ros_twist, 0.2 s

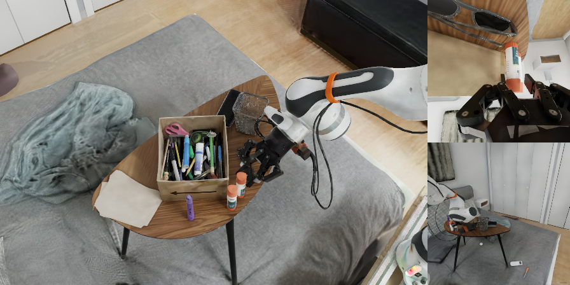R 516 241 81, 19 78 -60, -97 24 0, 42. Camera 176 764 1054, 40 -46 -79, -75 -66 0

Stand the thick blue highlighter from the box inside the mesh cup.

twist: {linear: {x: -0.014, y: -0.069, z: 0.062}, angular: {x: -0.01, y: 0.01, z: 0.01}}
gripper: {position: 0.042}
